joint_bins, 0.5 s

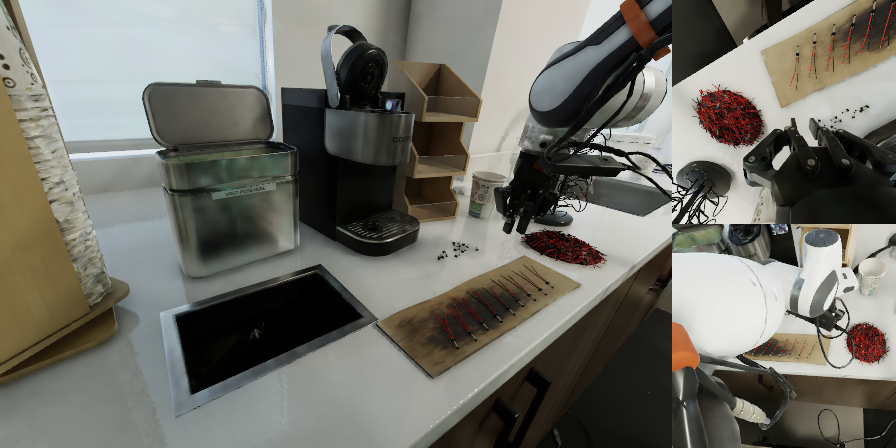R joints -9 10 -10 -128 5 139 5, 516 -175 69, 2 1 -100, 48 88 2, 30. Camera 262 484 331, 74 -53 -42, -56 -83 4

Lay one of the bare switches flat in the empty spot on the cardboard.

136 144 132 134 130 139 143 87
